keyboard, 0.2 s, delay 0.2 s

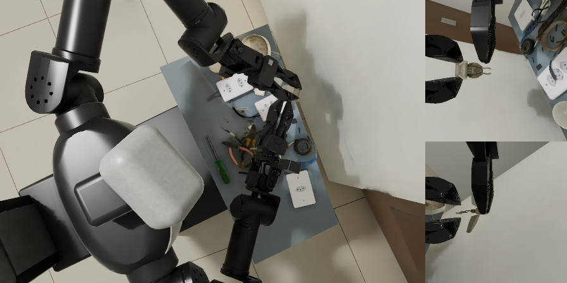R 207 1034 159, 32 8 94, 80 52 -32, 22. L 235 992 180, 80 51 -32, 32 8 94, 23. Camera 1257, -1 100 4, 100 1 0

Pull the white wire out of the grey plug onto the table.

R> d2 w4 x1 L> x12
